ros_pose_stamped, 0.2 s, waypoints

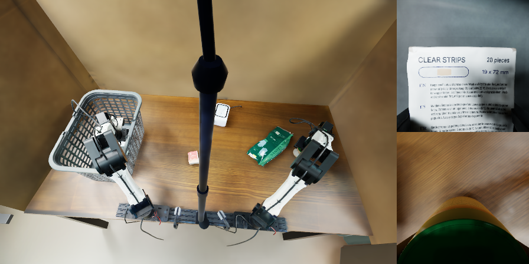R 381 -536 51, 23 -15 -96, -58 -81 -1, 67. L 378 473 54, 42 5 -91, 15 -99 2, 64. Camera -147 15 979, 54 3 -84, 8 -100 1
right_pose: {position: {x: 0.3808, y: -0.5357, z: 0.0514}, orientation: {x: 0.943, y: -0.304, z: 0.132, w: 0.035}}
right_gripper: {position: 0.0674}
left_pose: {position: {x: 0.3780, y: 0.4727, z: 0.0537}, orientation: {x: -0.974, y: -0.077, z: -0.215, w: 0.008}}
left_gripper: {position: 0.0640}

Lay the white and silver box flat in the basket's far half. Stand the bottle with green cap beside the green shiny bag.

right_pose: {position: {x: 0.3804, y: -0.5444, z: 0.0476}, orientation: {x: 0.937, y: -0.320, z: 0.133, w: 0.040}}
right_gripper: {position: 0.0643}
left_pose: {position: {x: 0.3741, y: 0.4763, z: 0.0451}, orientation: {x: -0.974, y: -0.088, z: -0.207, w: 0.019}}
left_gripper: {position: 0.0600}
